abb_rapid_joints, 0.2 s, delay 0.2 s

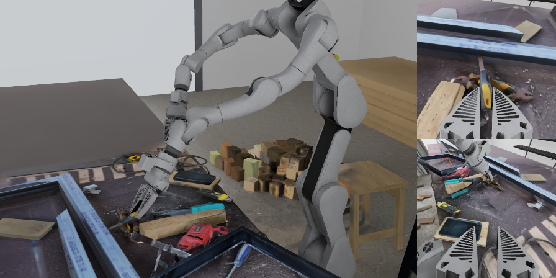R joints -18 -77 -60 -112 49 -23 25, 494 -151 159, 34 59 -73, 87 -49 1, 51. L joints 11 0 11 -39 -30 35 28, 740 230 49, 59 17 -79, 29 -96 1, 28. Camera 1011 1755 888, -32 -88 -34, -94 34 0
T_ROB_R: MoveAbsJ [-17.7,-76.5,-59.8,-111.7,48.9,-23.2,24.9], vmax, fine, tool0;
T_ROB_R: g_MoveTo 50.8;
T_ROB_L: MoveAbsJ [11.0,-0.1,11.1,-38.8,-30.3,34.5,28.1], vmax, fine, tool0;
T_ROB_L: g_MoveTo 28.0;

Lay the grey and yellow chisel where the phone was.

T_ROB_R: g_MoveTo 52.4;
T_ROB_L: MoveAbsJ [22.7,-1.8,9.4,-64.7,-33.3,45.7,38.8], vmax, fine, tool0;
T_ROB_L: g_MoveTo 20.9;
